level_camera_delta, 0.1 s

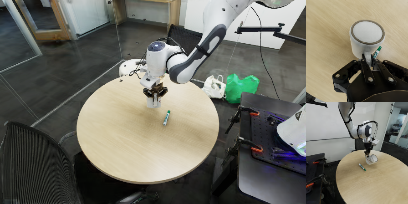R 4 591 636, -2 99 16, 100 1 9, 18. Camera 741, -1 70 72, 100 1 0

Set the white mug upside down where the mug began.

R464500484501502499482
